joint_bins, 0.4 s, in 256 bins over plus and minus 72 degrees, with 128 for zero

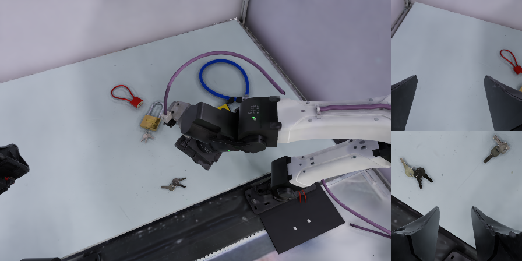R joints 61 59 45 -44 15 17, 147 -117 125, 50 32 -81, 62 -79 7, 41. L joints -20 22 36 -24 -27 -14, 227 299 261, 98 13 -15, 15 -97 18, 86. Camera -111 -10 700, 48 -18 -86, -37 -93 -1

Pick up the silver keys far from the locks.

131 159 144 127 116 116 120 128 128 128 128 128 128 255
